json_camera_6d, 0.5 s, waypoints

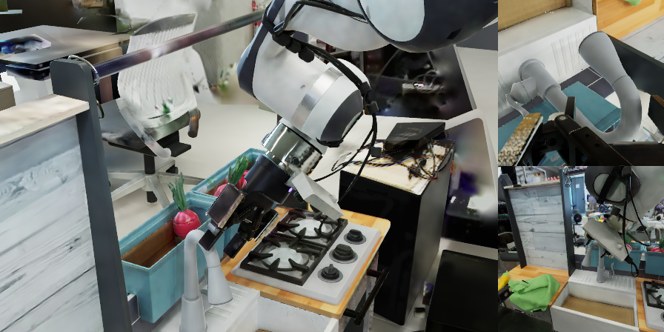R -49 131 891, -60 80 5, -45 -29 -85, 70. Camera 668, 0 -92 -40
{"arm": {"position": [-0.049, 0.131, 0.891], "rotation": [0.662, 0.528, -0.532, -0.449, -0.290, -0.845], "gripper": 0.070}}

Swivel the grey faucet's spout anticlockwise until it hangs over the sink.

{"arm": {"position": [-0.003, 0.047, 0.877], "rotation": [0.656, 0.537, -0.530, -0.437, -0.302, -0.847], "gripper": 0.085}}
